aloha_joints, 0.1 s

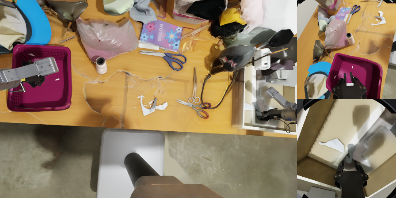R joints 80 79 -106 -68 27 39 55, 349 -602 38, 1 -10 -100, 56 -83 8, 42. L joints -80 90 93 -89 -27 9 -55, 429 454 147, 39 -27 -88, -88 -39 -28, 17. Camera 262 210 862, 14 -21 -97, 6 -97 22
[-1.402, 1.571, 1.620, -1.560, -0.465, 0.156, -0.963, 0.24, 1.393, 1.386, -1.852, -1.180, 0.478, 0.679, 0.954, 0.59]

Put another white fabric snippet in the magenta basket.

[-1.402, 1.571, 1.620, -1.560, -0.465, 0.156, -0.963, 0.25, 1.391, 1.388, -1.853, -1.185, 0.477, 0.681, 0.950, 0.59]
